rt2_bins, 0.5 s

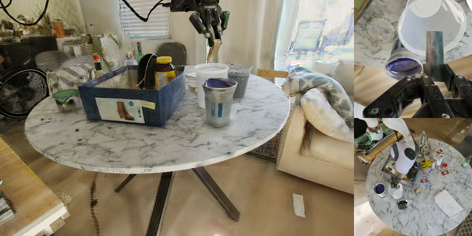R 663 -353 217, -21 -36 -91, 87 -50 0, 24. Camera 92 -646 280, 69 56 -46, 61 -79 -5

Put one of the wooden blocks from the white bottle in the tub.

0 128 127 88 128 128 128 255
